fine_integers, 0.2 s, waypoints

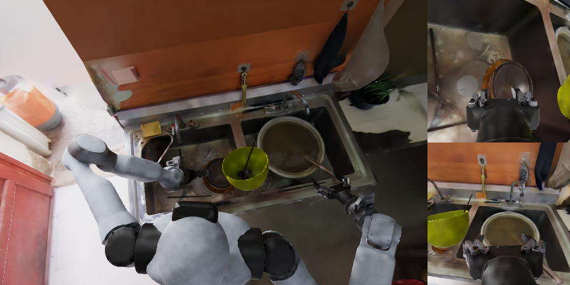R 297 -462 416, 77 28 -58, 35 -94 2, 90. L 380 18 132, 34 -48 -81, 3 -85 52, 54. Camera -19 -43 1409, 41 2 -91, 3 -100 -1
29686,-46202,41567,-26197,-4845,-13640,8980,38046,1821,13171,25612,1639,4382,5395

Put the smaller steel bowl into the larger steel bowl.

29686,-46202,41568,-26197,-4845,-13640,8980,37854,2132,14550,25668,1666,4297,8948
